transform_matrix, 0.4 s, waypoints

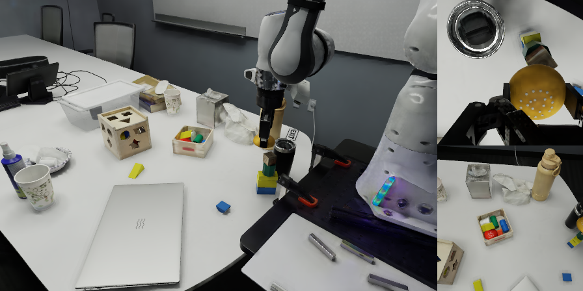R 344 -23 187, -1 1 -100, -45 89 1, 61. Camera -13 594 599, 56 -64 -53, -75 -67 1
matrix: -0.893 -0.449 -0.012 0.344 -0.449 0.893 0.005 -0.023 0.008 0.010 -1.000 0.187; gripper: 0.061

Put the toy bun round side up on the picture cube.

matrix: -0.896 -0.444 0.000 0.316 -0.444 0.896 0.000 -0.021 0.000 0.000 -1.000 0.179; gripper: 0.021
